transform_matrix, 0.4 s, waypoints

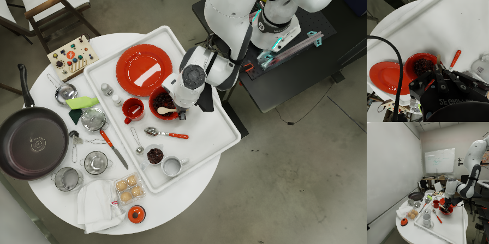R 487 97 100, 12 -6 -99, 44 90 0, 10. Camera 626 363 1158, -12 -19 -97, -86 51 0
matrix: -0.890 0.440 0.120 0.487 0.436 0.898 -0.062 0.097 -0.135 -0.003 -0.991 0.100; gripper: 0.010

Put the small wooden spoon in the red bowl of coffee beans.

matrix: -0.892 0.422 0.162 0.488 0.415 0.906 -0.081 0.050 -0.181 -0.005 -0.984 0.085; gripper: 0.000
